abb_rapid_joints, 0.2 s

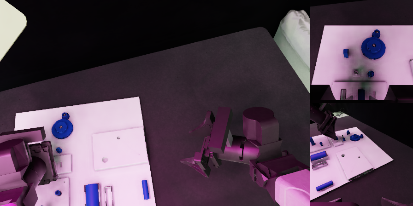R joints -4 79 38 2 -49 -32, 335 -159 108, 56 72 -42, 79 -61 0, 73. L joints -5 103 59 -5 3 3, 423 206 36, 65 -11 -75, -16 -99 0, 30. Camera 158 -2 769, 44 -15 -89, -32 -95 1
T_ROB_R: MoveAbsJ [-3.8,78.9,38.3,1.5,-49.0,-31.8], vmax, fine, tool0;
T_ROB_R: g_MoveTo 73.4;
T_ROB_L: MoveAbsJ [-5.1,103.3,59.1,-4.8,2.8,3.0], vmax, fine, tool0;
T_ROB_L: g_MoveTo 29.6;

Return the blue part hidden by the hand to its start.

T_ROB_R: g_MoveTo 74.0;
T_ROB_L: MoveAbsJ [-5.2,104.8,59.0,-2.3,3.0,3.2], vmax, fine, tool0;
T_ROB_L: g_MoveTo 29.2;
